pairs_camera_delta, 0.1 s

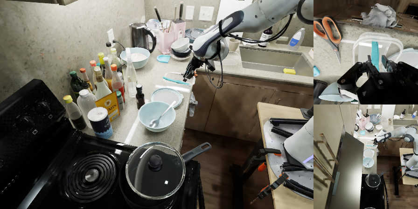R 179 -168 1073, -38 62 69, -13 70 -70, 36. Camera 686, 0 -72 -69

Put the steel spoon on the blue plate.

position x=-4 y=-9 z=-52 rotation rx=+3.2 ry=-0.6 rz=-10.4 grip=-1
